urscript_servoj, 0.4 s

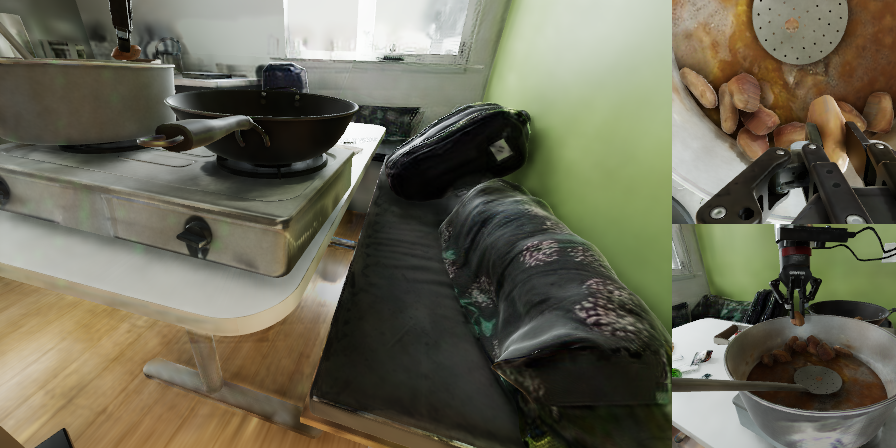R joints 17 20 12 -93 6 109 50, 550 323 307, -16 11 -98, 42 91 4, 25. Camera 259 -478 287, 71 50 -50, 60 -80 5
servoj([0.2955, 0.3415, 0.2041, -1.6313, 0.0987, 1.9072, 0.8740])
rq_move(182)

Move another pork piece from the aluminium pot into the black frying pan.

servoj([0.2302, 0.2788, 0.1881, -1.6390, 0.1308, 1.8500, 0.7543])
rq_move(254)
